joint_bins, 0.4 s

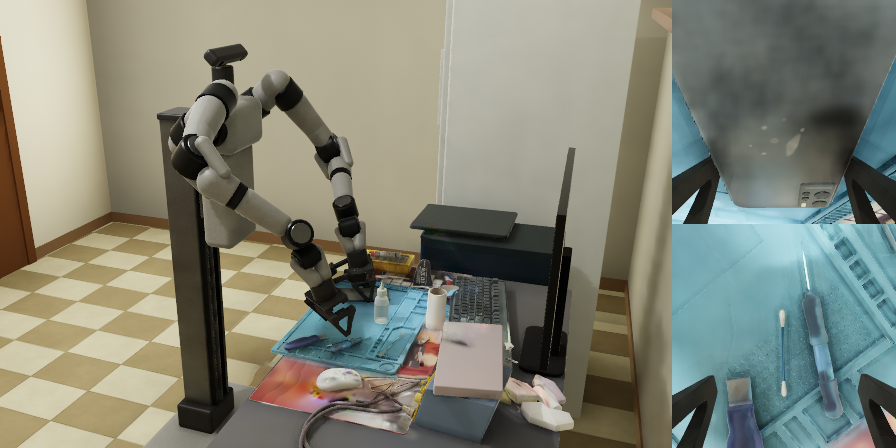R joints -45 64 -67 -92 36 28 -28, 419 -301 61, 21 26 -94, 78 -63 1, 89. L joints -36 21 -72 -92 -68 1 -74, 412 -23 17, 25 9 -96, -36 93 0, 77. Camera 900 -1663 843, -31 89 -34, 94 33 0

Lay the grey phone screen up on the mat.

130 144 121 114 119 89 128 255 124 138 132 109 139 130 125 103
